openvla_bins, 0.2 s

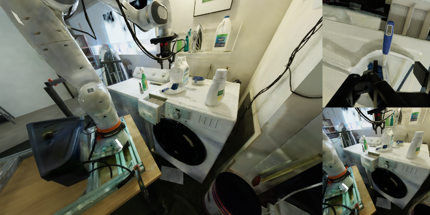R 35 -293 672, 5 89 45, -90 -16 41, 61. Camera 446, -6 -83 -56

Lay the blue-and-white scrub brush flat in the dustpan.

129 128 128 128 128 127 173
